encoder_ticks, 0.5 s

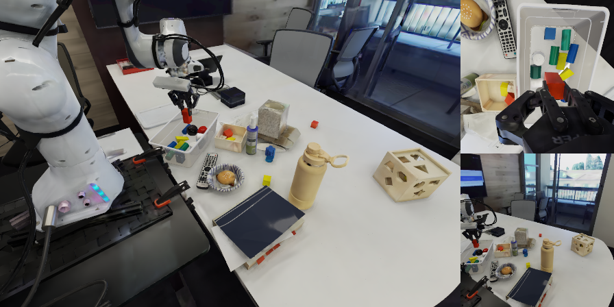R joints 3 20 24 -143 -27 160 13, 393 237 200, 0 -2 -100, -60 80 -1, 29. Camera 81 -543 684, 43 62 -66, 82 -57 0
2086,2277,2316,422,1742,3865,2193,29

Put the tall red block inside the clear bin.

2188,2440,2214,525,1659,3926,2282,0
